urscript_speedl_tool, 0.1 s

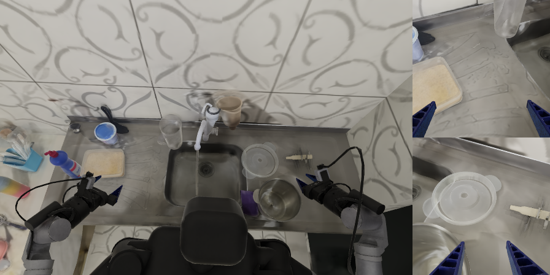R 431 928 316, -31 61 73, 92 0 40, 48. L -382 933 293, 34 53 78, 92 -1 -40, 103. Camera 1128, 2 88 48, 100 -2 0

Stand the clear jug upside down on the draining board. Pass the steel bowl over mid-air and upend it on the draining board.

speedl(in_tool([-0.002, 0.000, -0.006, 0.10, -0.03, -0.08]), a=5) # right
rq_move(138) # right
speedl(in_tool([0.025, 0.007, 0.050, 0.09, 0.09, 0.06]), a=5) # left
rq_move(0) # left
